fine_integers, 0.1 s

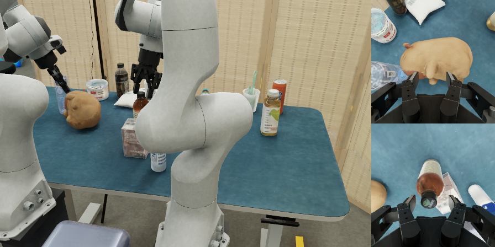R 435 51 193, -27 15 -95, -46 -89 -1, 60. L 464 390 167, 26 -27 -93, -71 -71 1, 52. Camera -635 -405 713, 84 23 -49, 27 -96 0
43517,5145,19263,-29357,7078,4679,6026,46370,39050,16682,27194,-11260,5224,5174

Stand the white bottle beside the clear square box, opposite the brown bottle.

42405,4440,22599,-29435,7184,4493,6172,46370,39050,16682,27198,-11261,5227,5200
